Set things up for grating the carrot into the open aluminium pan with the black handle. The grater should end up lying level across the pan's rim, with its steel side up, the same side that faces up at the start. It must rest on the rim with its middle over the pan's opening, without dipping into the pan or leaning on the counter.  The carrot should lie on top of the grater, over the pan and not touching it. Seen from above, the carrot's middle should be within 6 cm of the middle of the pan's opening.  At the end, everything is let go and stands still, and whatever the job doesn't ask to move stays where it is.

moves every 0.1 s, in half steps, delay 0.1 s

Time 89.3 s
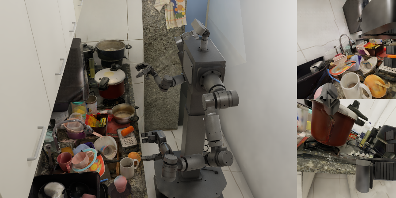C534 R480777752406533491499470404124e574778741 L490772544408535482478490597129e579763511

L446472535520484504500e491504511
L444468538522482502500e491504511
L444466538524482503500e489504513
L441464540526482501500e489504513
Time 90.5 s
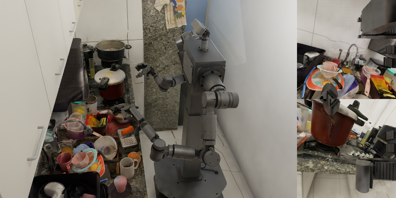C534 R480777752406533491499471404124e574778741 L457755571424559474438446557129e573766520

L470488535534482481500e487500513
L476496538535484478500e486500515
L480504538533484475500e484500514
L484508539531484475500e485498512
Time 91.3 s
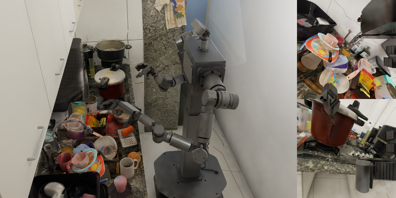C534 R480777752406533491499471404124e574778741 L452760588457590493411458517129e568765525

L512534537519490470500e485496508
L516536536515490471500e487496509
L523538533515490471500e489498509
L525538533513490473500e489496507
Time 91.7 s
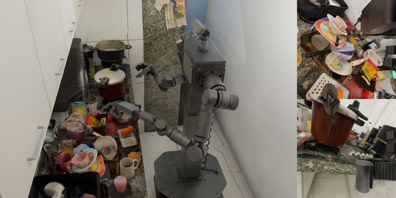C534 R480777752406533491499471404124e574778741 L456768597478597502403478506129e565765527

L525536527509492475500e487496507
L526534523508494477500e489496505
L528532523508494477500e491496505
L526530517504494480500e491496505
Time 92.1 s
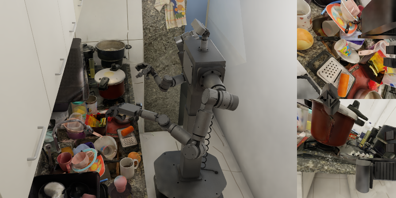C534 R480777752406533491499471404124e574778741 L463777603497600507400497500129e563764528

L525526513504494484500e492496503
L519520510503494486500e494496501
L515516508501496488500e494498503
L512512505501498492500e496498502
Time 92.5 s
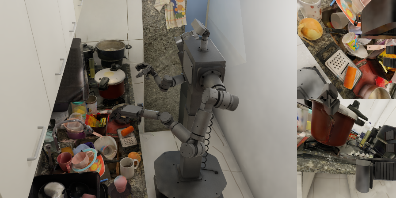C534 R480777752406533491499471404124e574778741 L467781605505600508400505497129e562764529

L506506503e498498500
Le498500500
hold
hold
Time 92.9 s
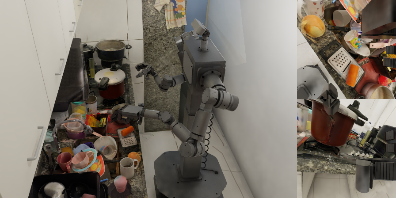C534 R480777752406533491499471404124e574778741 L468781606507599509400507496126e561765534

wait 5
L497508508500490496495
L496516518499482492495
L493530529497470486500
L492542539498458482500
L493550544498452480500
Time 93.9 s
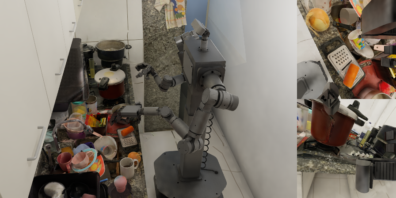C534 R480777752406533491499471404124e574778741 L466789612515598510406518470122e561767553

L492556539496452479500
L495556532496454481500
L497552524496456481500
L499546514496464483500
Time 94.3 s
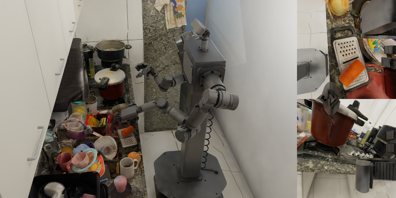C534 R480777752406533491499471404124e574778741 L466801617525596515423529443122e560764576

L497536508495472487500
L497522506499482494500
L500518502498492498500
L500510502
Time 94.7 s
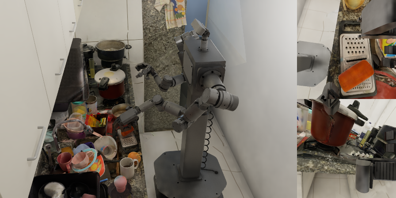C534 R480777752406533491499471404124e574778741 L465807619528595517434532432122e557758586

L500504500
hold
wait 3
L502508498498500500500
L505518494496500500500
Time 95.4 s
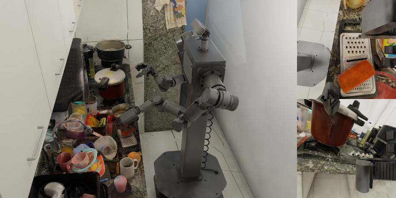C534 R480777752406533491499471404124e574778741 L465808618528595516434531431123e557758587

L504518496
L502516498
L500516500
L500516500
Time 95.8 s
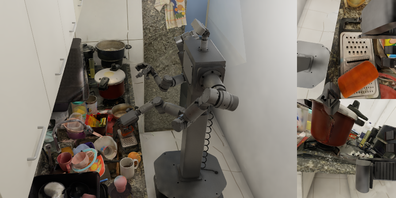C534 R480777752406533491499471404124e574778741 L465811618527595515434530431122e557758587

L500514500
L500512500
L500506500
hold
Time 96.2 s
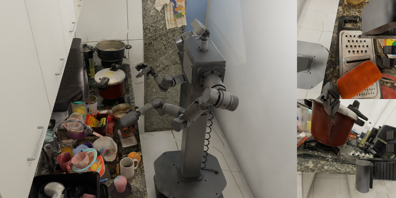C534 R480777752406533491499471404124e574778741 L465813618527595515434530431122e556758587

hold
hold
L502494500
L502488500
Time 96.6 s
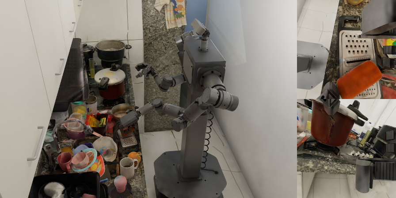C534 R480777752406533491499471404124e574778741 L465813618528595515434530431122e557758587

L502484500
L502480500
L506484503
L510490503
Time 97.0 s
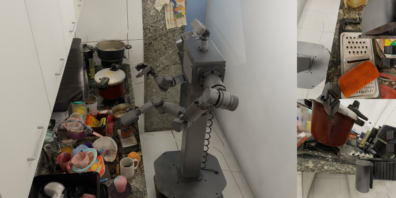C534 R480777752406533491499471404124e574778741 L466809618528595515434530431122e557758587

L506496503
hold
hold
hold
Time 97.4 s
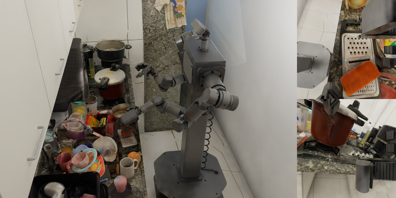C534 R480777752406533491499471404124e574778741 L467809619528595515434530431123e558758587

hold
L502508500
L504516500
L504520500
L502520500
L502514500
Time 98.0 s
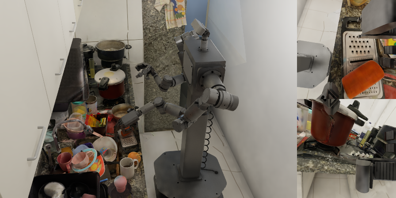C534 R480777752406533491499471404124e574778741 L468812619528595515434530431122e558758587

L502510500
L500506500
hold
hold
